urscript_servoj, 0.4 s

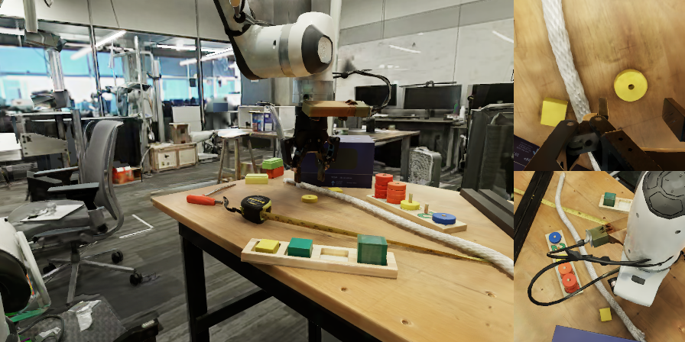R joints 6 27 11 -102 -4 128 -50, 626 186 54, -1 0 -100, -93 36 1, 52. Camera 63 -305 233, 62 75 -21, 77 -64 -2
servoj([0.1088, 0.4675, 0.1967, -1.7791, -0.0785, 2.2287, -0.8744])
rq_move(93)

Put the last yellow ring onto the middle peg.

servoj([0.1124, 0.4891, 0.1868, -1.8183, -0.0922, 2.2880, -0.8651])
rq_move(95)
